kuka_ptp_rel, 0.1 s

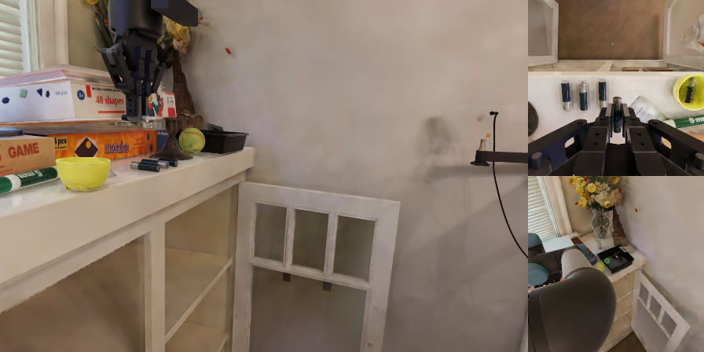R joints -209 -58 86 -118 -90 166, 648 -209 103, -1 0 -100, 26 97 0, 9. Camera 458 325 103, -2 -98 -18, -100 1 6

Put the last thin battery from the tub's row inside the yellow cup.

PTP_REL {A1 2.19, A2 0.00, A3 1.00, A4 -1.00, A5 0.01, A6 2.19}
GRIP(0.2)
